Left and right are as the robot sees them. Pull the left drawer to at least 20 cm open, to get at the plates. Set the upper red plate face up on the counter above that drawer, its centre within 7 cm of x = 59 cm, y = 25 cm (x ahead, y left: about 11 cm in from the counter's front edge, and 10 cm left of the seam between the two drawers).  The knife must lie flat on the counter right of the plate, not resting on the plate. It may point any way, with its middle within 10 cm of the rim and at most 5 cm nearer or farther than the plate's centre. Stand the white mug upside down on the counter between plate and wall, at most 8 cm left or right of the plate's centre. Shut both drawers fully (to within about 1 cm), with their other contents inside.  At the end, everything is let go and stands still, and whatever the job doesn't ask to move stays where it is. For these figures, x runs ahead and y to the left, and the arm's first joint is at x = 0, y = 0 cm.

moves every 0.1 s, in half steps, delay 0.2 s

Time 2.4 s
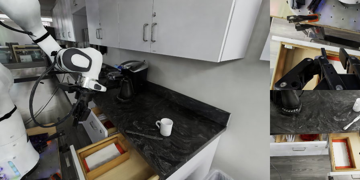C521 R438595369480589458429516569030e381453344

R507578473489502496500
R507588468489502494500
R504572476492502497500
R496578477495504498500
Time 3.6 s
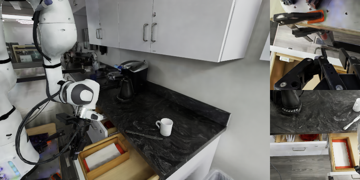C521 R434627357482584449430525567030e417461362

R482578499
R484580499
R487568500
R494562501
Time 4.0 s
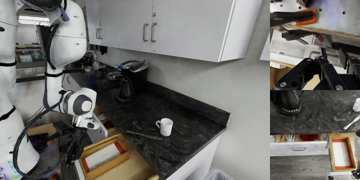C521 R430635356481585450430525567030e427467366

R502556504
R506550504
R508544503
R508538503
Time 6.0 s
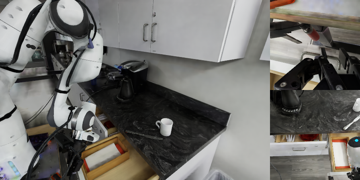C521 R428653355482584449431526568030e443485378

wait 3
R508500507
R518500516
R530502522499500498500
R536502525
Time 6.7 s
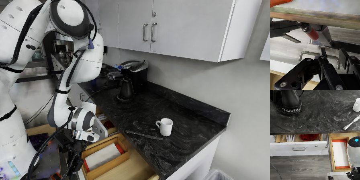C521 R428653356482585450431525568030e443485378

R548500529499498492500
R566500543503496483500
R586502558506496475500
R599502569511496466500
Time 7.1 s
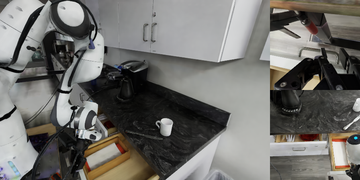C521 R431654359483586451432526569030e443485378

R600502571512496464500
R602502574514496463500
R602502574514498463500
R599504573515498465500
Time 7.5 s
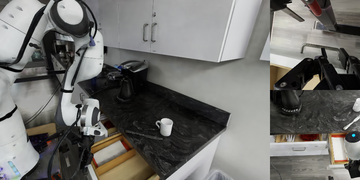C521 R440654365493589454434530569030e441484380

R600504575517498464500
R600506575517496466500
R598506576517496466500
R599506578517496466500
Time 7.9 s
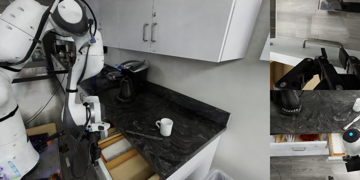C521 R453654374510592462441537572030e437485386

R603506581517496466500
R600506580518496468500
R603506581520496467500
R605504582519496465500
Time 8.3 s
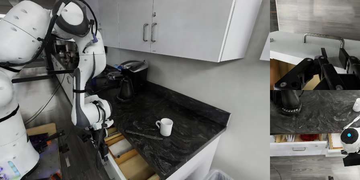C521 R463655382523592469445539574030e435487390

R601502577517496466500
R602500579517496466500
R596500575517496466500
R582498564514498472500
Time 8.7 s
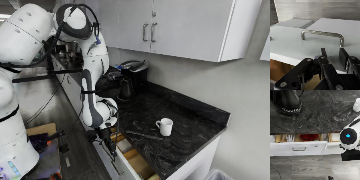C521 R476656391537590479451539578030e436490392

R572496557513498476500
R564496550511498480500
R557496544509498481500
R553494540506498484500
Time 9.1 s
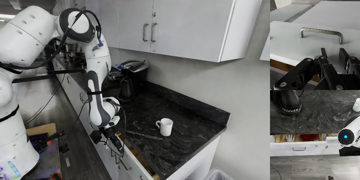C521 R485656398547587485454538580030e437492393

R548494538503496488500
R544494535502496490500
R539494528502496490500
R537494529500496491500
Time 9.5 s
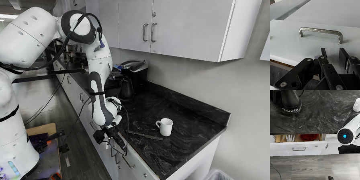C521 R489657401550586488456538582030e438493393

R537494527501496493500
R537494529499498494500
R534494526499498494500
R530494524499498494500
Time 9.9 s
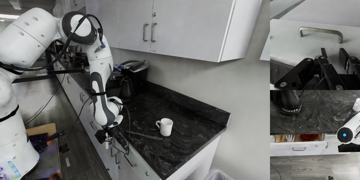C521 R491657403551585488456537582030e439494393

R524494520498498495500
R521494517
R518492516
R517492514
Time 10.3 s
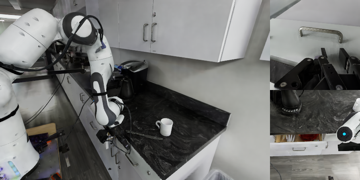C521 R493657404552585489457537582030e439495393

R517492514
R514492511
R510494508
R510494507
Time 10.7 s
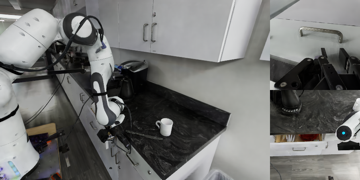C521 R494657405552585489457538582030e439495393

R510494507
R495492504
R482490499
R457484498
R436478494502498499500
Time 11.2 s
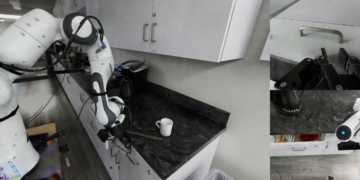C521 R494657405552585488456538581030e439495393

R420468508503498503500
R414456519505500506500
R417448535506500508500
R418446546505502511500
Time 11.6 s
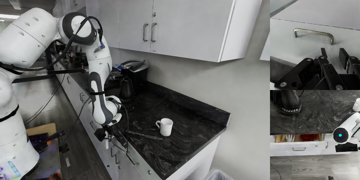C521 R490657408552585489455538581030e438494394

R415446550504500514500
R432458529501498513500
R433460526502498514500
R429462528503498516500
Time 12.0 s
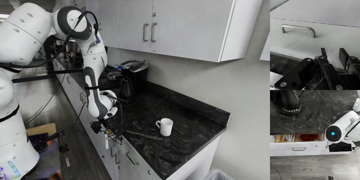C521 R480651419550586493453534582030e432488395

R423460539504498518500
R432464529502498514500
R430466534502498514500
R425468538503498516500
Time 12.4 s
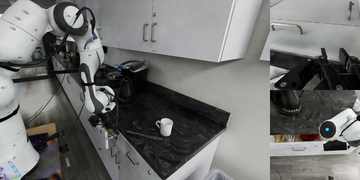C521 R475647426546589495451530582030e429485395

R420468545504496518500
R432472533502496514500
R432478535502496514500
R430482539502498514500
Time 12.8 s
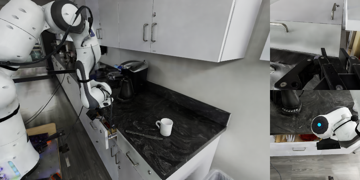C521 R467644436541591497449525582030e426483395

R426486549505498515500
R439488539503498512500
R439492545503498512500
R439496550503498512500
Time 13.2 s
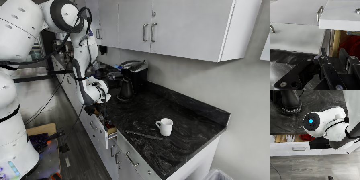C521 R458642446535594499447521582030e424482395

R437498559503498512500
R446502546502498510500
R446508546502498510500
R445514549502498510500
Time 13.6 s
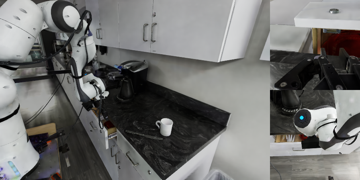C521 R451640456530595502446515582030e422482396

R441514558500498511500
R450514545500498509500
R449516547500498509500
R450516549500498509500
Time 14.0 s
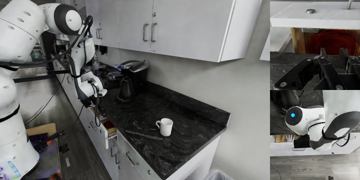C521 R443640466525597506444510582030e422484398

R445516558500498509500
R454514545499498507500
R452516548499500507500
R451516551499500507500
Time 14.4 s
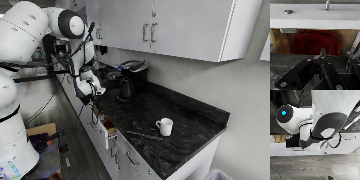C521 R437640474521597508443506582030e422486400

R451516551499500507500
R450524549499498507500
R455532542498498505500
R466534526495498504500
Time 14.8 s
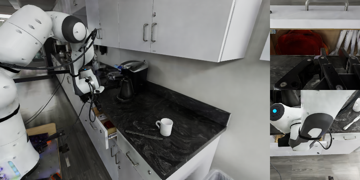C521 R430640485517598511443501582030e422490404

R477542513
R484546503
R489546496
R490544492
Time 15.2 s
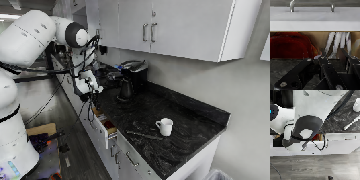C521 R426643492514598511442499582030e423495407

R493536490
R495532489
R495530489
R497530488
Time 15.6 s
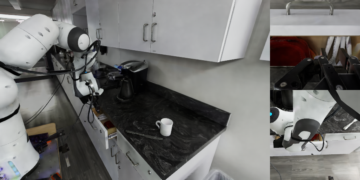C521 R425648492513599511443499582030e423499409

R497530488
R497524488
R495520489
R495514489
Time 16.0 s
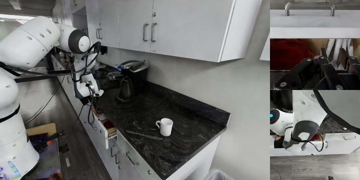C521 R425650492513599510443499582030e423501410

R495512489
R495510489
R497510488
R495508489
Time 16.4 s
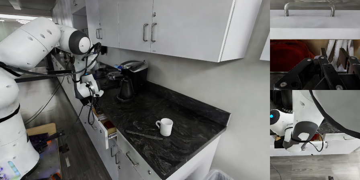C521 R425651492513599510443500582030e423502410

R496506491
R498502495
R498500496
R498498496
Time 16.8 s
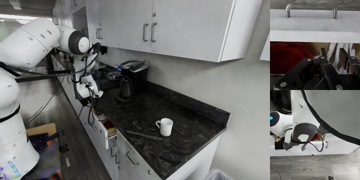C521 R424653491514599509441501581030e422502411

R498498496
R498498496
R499498498
hold
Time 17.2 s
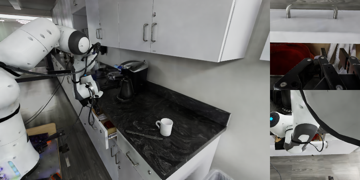C521 R424653491515599509442501581030e422502411

hold
R499496498
R499496498
R501496497
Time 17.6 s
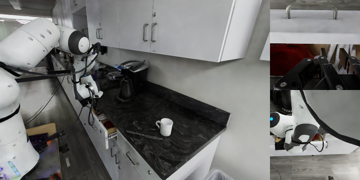C521 R424653491514599509442501582030e422502411

R502496499
R502496499
R502496499
R502496499
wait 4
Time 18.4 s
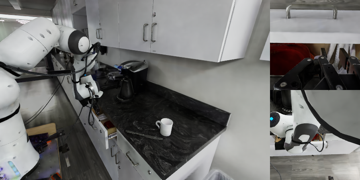C521 R424653491514599509442501582030e422502411

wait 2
R490500493
R482498489
R470496483
R464494479501500502500
R449494470500500504500
R439496462496500506500
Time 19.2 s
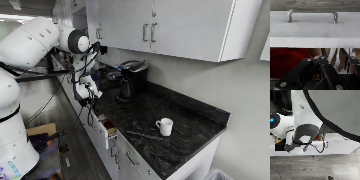C521 R423653489514599509442501582030e422501411

R420500449493500510500
R401502437491500513500
R396502435489500514500
R392502431490500516500
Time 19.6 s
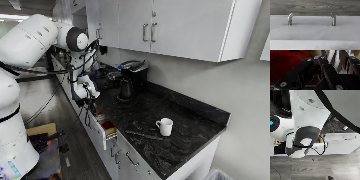C521 R418652486512599509442500582030e421499410

R390502431488502517500
R390500431488502517500
R415500449491502513500
R416500450491502513500
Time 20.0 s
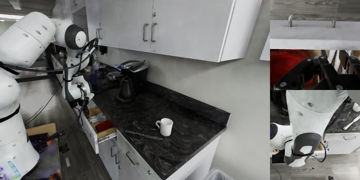C521 R406652478507600505442500581030e419496409

R415500449491504515500
R409498445490504516500
R425498455491504515500
R417498452491502515500
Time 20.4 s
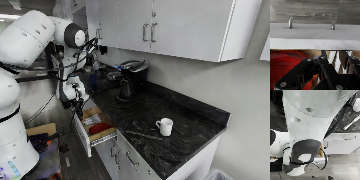C521 R394652470501600500441501581030e418495409

R413498449491502515500e484492503
R404498445490504516500e482492504
R421496457491502513500
R415496453491502513500
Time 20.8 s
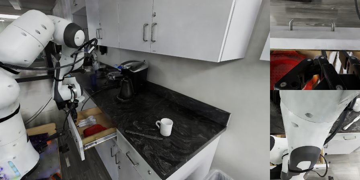C521 R385652463496600497442500581030e417494409

R416496455492500512500
R418496456492502512500
R432496467494502511500
R438496471493502510500
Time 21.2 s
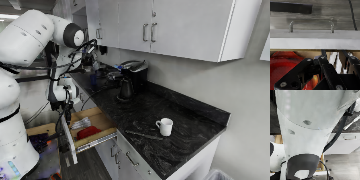C521 R377653457491599493442501581030e416493409

R445496475495502509500
R449498479495504509500
R452498480494504507500
R455498483494504507500
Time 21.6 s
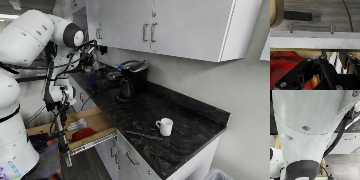C521 R370652452488599491441500581030e416493409

R456498485496502506500
R457500487496502506500
R458500486496502506500
R457500487496504506500
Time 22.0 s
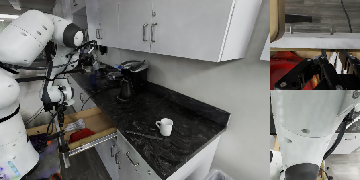C521 R367652450486598489442500581030e415493409

R462500489496504506500
R465502492496504506500
R469502494496502506500
R472502497497502503500
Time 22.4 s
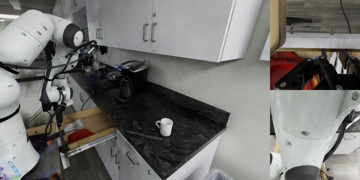C521 R365652449485598489441500581030e415493409

R473502499e488504508
R473502499
R475502498
R480502500
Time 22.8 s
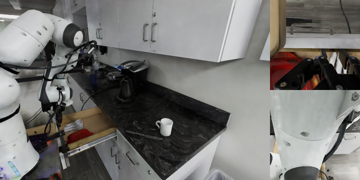C521 R364652448485598488442500581030e415493409

R487502501
R497502503
R504504505
R506504504
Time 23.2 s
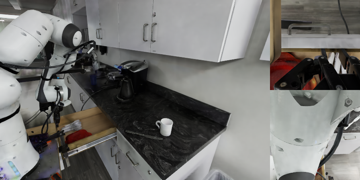C521 R360652447484598487443501582030e413493410

R506504504
R506504504
R506504504
R506504504
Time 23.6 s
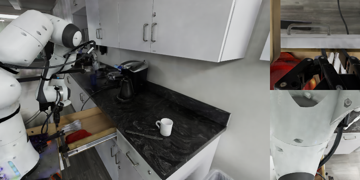C521 R360652448483598488442501582030e413493410

R506502504
R506500504
R506500504
R506498504
